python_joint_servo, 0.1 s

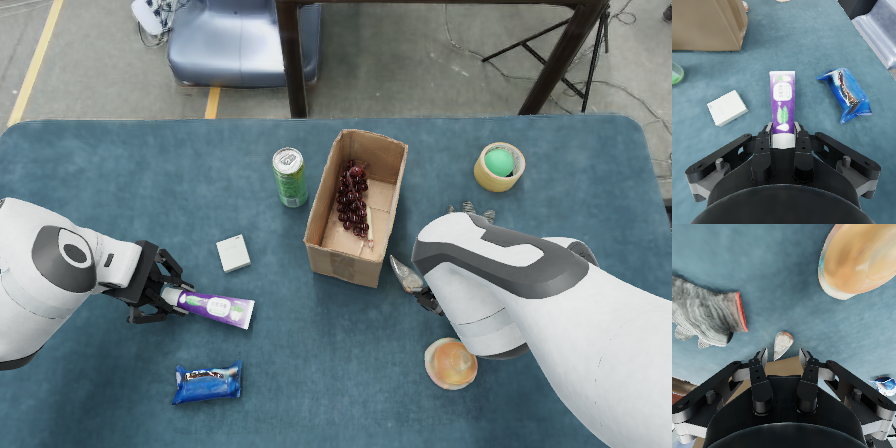R joints -12 16 21 -142 61 164 24, 496 -162 69, 21 37 -91, -87 50 0, 51. L joints 46 23 -30 -137 -28 139 94, 438 280 45, -8 -53 -84, -99 14 1, 31. Camera 255 -7 871, 39 2 -92, 6 -100 0
right.servo_j([-0.202, 0.282, 0.366, -2.470, 1.070, 2.862, 0.419])
right.gripper.move(0.051)
left.servo_j([0.795, 0.395, -0.518, -2.394, -0.486, 2.425, 1.636])
left.gripper.move(0.031)

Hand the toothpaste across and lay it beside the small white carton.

right.servo_j([-0.202, 0.274, 0.367, -2.477, 1.067, 2.862, 0.419])
left.servo_j([0.782, 0.454, -0.503, -2.365, -0.465, 2.458, 1.647])
left.gripper.move(0.000)
